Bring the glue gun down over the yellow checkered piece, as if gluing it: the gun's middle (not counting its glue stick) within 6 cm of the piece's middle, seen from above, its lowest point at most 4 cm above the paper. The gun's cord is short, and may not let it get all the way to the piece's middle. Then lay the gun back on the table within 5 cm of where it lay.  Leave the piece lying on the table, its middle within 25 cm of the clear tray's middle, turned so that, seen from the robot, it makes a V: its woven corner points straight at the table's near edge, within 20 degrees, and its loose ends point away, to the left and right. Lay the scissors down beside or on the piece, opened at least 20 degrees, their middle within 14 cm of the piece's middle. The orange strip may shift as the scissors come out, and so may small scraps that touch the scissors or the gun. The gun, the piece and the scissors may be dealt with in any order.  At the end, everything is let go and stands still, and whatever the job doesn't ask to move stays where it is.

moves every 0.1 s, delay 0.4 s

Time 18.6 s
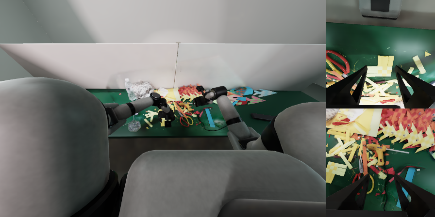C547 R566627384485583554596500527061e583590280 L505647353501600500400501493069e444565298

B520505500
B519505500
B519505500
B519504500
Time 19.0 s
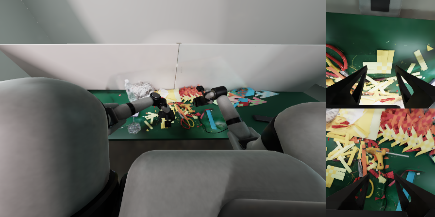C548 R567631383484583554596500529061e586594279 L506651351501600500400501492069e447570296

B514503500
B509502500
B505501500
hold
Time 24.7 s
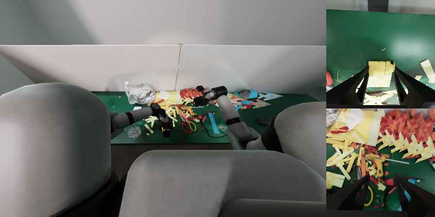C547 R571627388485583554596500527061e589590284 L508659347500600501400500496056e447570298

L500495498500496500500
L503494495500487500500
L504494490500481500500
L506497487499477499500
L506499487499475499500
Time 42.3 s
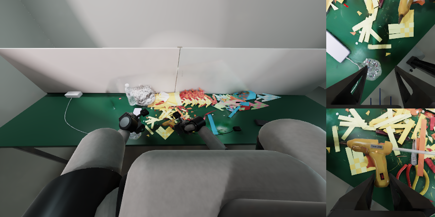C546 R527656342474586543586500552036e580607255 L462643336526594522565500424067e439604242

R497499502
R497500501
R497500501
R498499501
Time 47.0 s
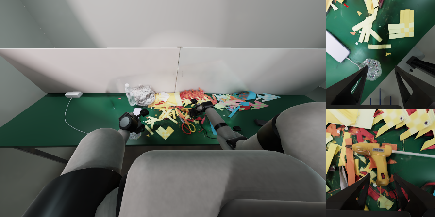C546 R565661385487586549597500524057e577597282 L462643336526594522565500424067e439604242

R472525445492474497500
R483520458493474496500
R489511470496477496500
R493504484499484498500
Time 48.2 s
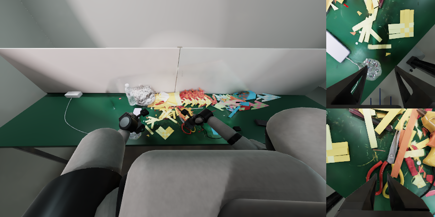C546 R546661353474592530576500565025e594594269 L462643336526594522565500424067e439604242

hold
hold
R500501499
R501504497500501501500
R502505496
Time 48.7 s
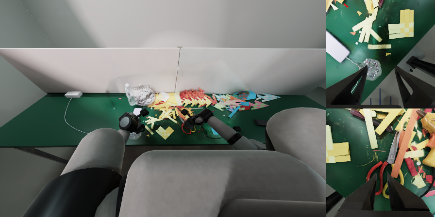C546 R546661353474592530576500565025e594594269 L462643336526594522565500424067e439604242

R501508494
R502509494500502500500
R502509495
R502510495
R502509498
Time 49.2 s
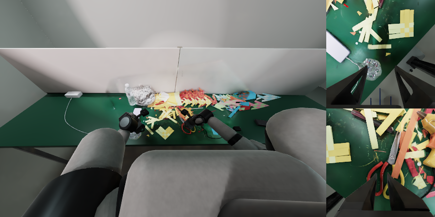C546 R546661353473591531575500566025e594594268 L462643336526594522565500424067e439604242

R502510498
R502511497
R501511498
R501509498
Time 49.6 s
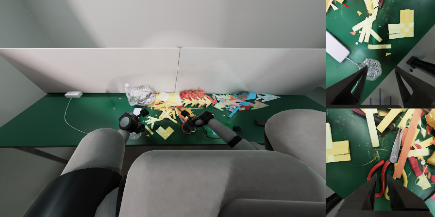C546 R546663352472591531576501565025e594595267 L462643336526594522565500424067e439604242

R500508497
R499509497
R500511496
R500512495
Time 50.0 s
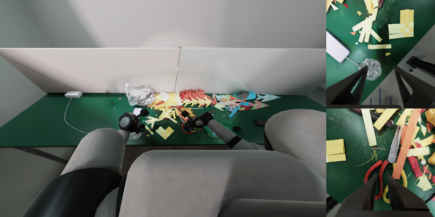C546 R547666352473591532576500564025e594595267 L462643336526594522565500424067e439604242

R499511496
R500500500500500500500
R500500500
R499503496
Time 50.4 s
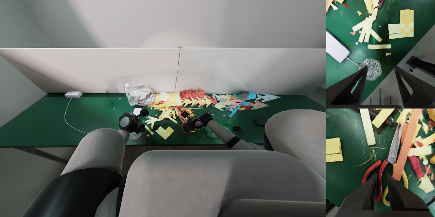C546 R547667353473591533577499564025e593596267 L462643336526594522565500424067e439604242

R501504497
R500503497
R500503497
R500503497
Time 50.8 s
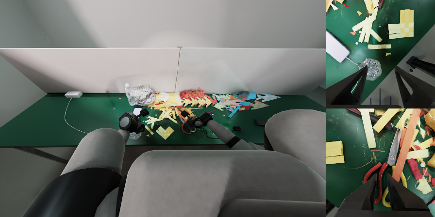C546 R546666354473590534576499565026e593596267 L462643336526594522565500424067e439604242

R500502497
R500501498
R500500499500500500492
R500500499500500500492
R500500499500500501487
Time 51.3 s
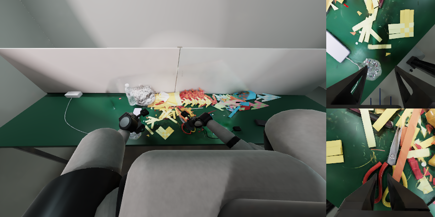C546 R546667354473590533576499565026e593596267 L462643336526594522565500424067e439604242

R500500499500500501489
R500499500500500500491
R500499500500500500493
R501499500500500500494
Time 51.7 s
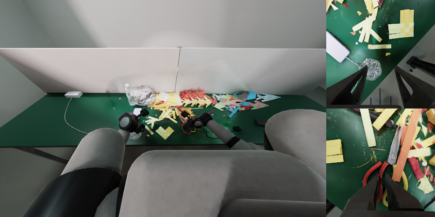C546 R546667353473591533576499564015e593596267 L462643336526594522565500424067e439604242

R500500500500500500495
R500500500500500500495
hold
hold
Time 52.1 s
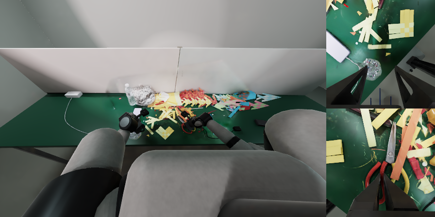C546 R546667353473590533576499565008e593596267 L462643336526594522565500424067e439604242

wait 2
R502495497
R502490494
R500489483500499500493
R500491475500498500493
R496495469500497499493
R492498468500497499493
R481498479500495500493
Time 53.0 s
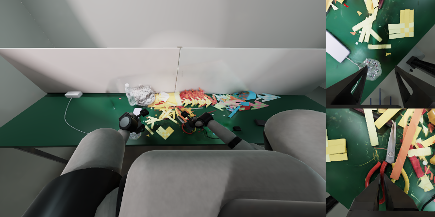C546 R546665351472590533576500566008e594595265 L462643336526594522565500424067e439604242

R473500487499494500493
R475501496500495500493
R482498507502497500493
R493502508
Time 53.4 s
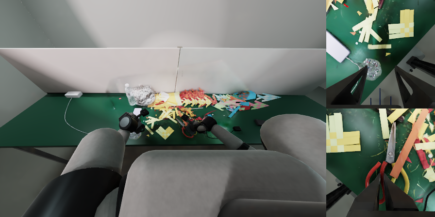C546 R544663341471590532573499568008e598595259 L462643336526594522565500424067e439604242

R497503506
R498503504
R498503503
R498501503
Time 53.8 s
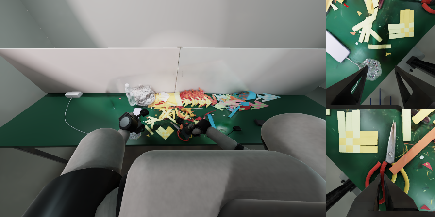C546 R535665337469591528568501573008e596596260 L462643336526594522565500424067e439604242

R498499502
R498498502
R498498501
R498498502
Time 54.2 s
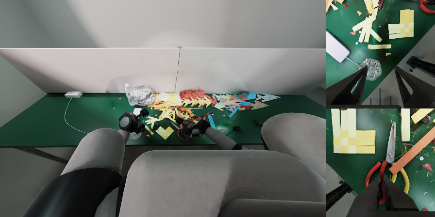C546 R535667338469591529569500573008e595597261 L462643336526594522565500424067e439604242

R498498502
R498498501
hold
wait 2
R500499501500500500540
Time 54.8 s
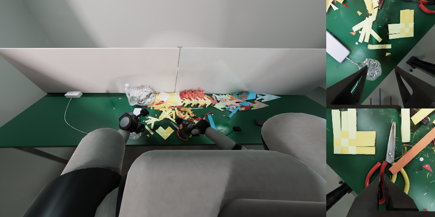C546 R535667338469591529569500573008e595597261 L462643336526594522565500424067e439604242

R500499501500500500540
R500499501500499500540
R500499500500500499540
R500501498500500500534
R499502497499500500521
R499503495499500500506
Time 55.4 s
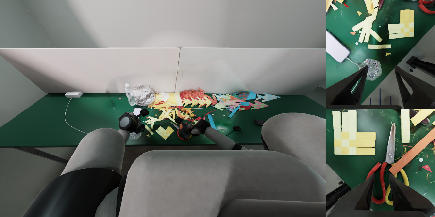C546 R535666339469590530568500573043e595597261 L462643336526594522565500424067e439604242

R499503495
R498503495
R499503495
R499503495
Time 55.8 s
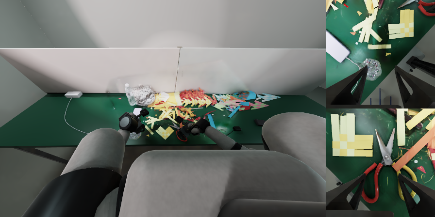C546 R535665341470590531568498573082e595596261 L462643336526594522565500424067e439604242

R499502495
R498502495
R498502496
R498502496
R498502495
R498502496
R498502496
R498495496499500500494
R499488496499500500494
R500477500500503501511
R506469510503506501515
R511457521506514503509
R513450525507520505500
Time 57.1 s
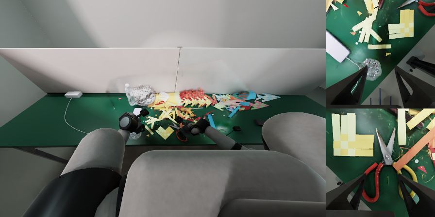C546 R534665339469590530568499573078e595597261 L462643336526594522565500424067e439604242

R509451524507521506500
R507457519506519505500
R506469515505514504500
R504477512504509503500
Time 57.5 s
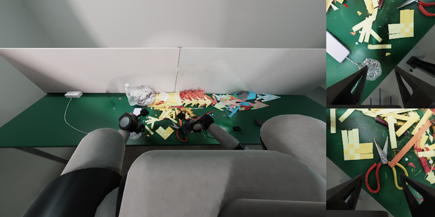C546 R537652342470588536577499564090e593599259 L462643336526594522565500424067e439604242

R504488506502505501500
R504492504
R504495503e504497503
R505496503e504497503
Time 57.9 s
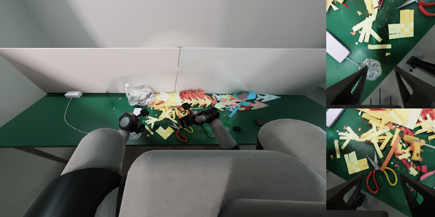C546 R538638348474584548589502546090e583606256 L462643336526594522565500424067e439604242

R507496505
R506496506
R500497502
R500498501
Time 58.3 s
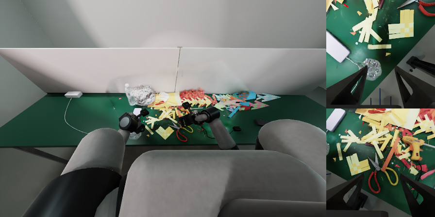C546 R538637348473583548590503544090e581607256 L462643336526594522565500424067e439604242

hold
hold
hold
hold
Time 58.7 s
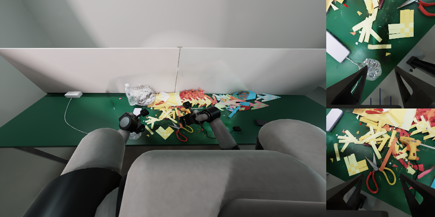C546 R539637349475583550590501543090e582607256 L462643336526594522565500424067e439604242

hold
hold
hold
hold
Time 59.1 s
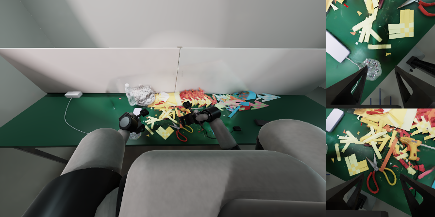C546 R539636349475583550590502543090e582607256 L462643336526594522565500424067e439604242

hold
hold
hold
hold
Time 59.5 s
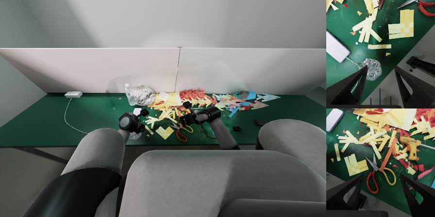C546 R539636349475583550590501543090e582607256 L462643336526594522565500424067e439604242

hold
hold
hold
hold
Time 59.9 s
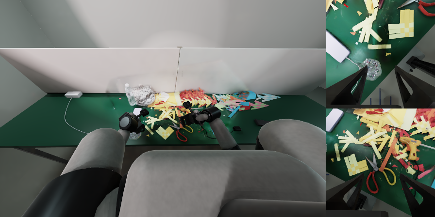C546 R539636349475583550590501543090e582607256 L462643336526594522565500424067e439604242

hold
hold
hold
hold
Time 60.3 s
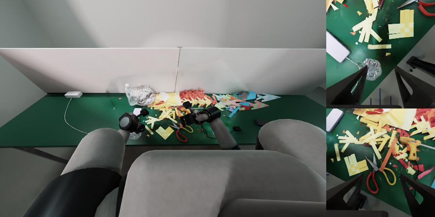C546 R539636349475583550590501543090e582607256 L462643336526594522565500424067e439604242

done
